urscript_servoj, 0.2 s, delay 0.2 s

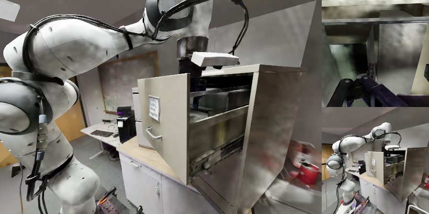R joints 6 -14 -51 -79 -4 70 -106, 278 -368 628, 8 11 -99, -87 49 -2, 78. Camera -86 -498 730, 81 54 -23, 54 -84 -5
servoj([0.1072, -0.2403, -0.8920, -1.3774, -0.0668, 1.2248, -1.8530])
rq_move(27)

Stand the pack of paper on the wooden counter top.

servoj([0.0975, -0.2836, -0.8456, -1.4310, -0.1035, 1.2574, -1.8139])
rq_move(28)
